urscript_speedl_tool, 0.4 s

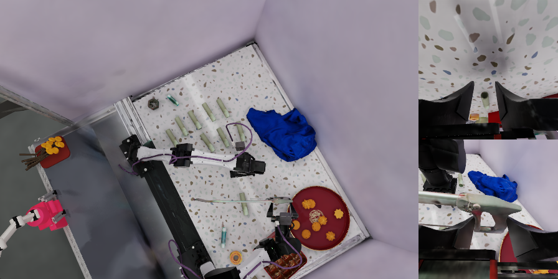R 311 1253 -65, 4 12 99, 98 -21 -2, 70. L 150 1395 59, 2 100 5, 99 -3 14, 47. Camera 1434, 0 99 16, 100 0 0

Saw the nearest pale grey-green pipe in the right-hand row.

speedl(in_tool([-0.011, 0.033, -0.117, -0.16, -0.03, 0.03]), a=5) # right
rq_move(169) # right
speedl(in_tool([-0.106, -0.005, -0.046, -0.20, -0.24, 0.08]), a=5) # left
rq_move(118) # left
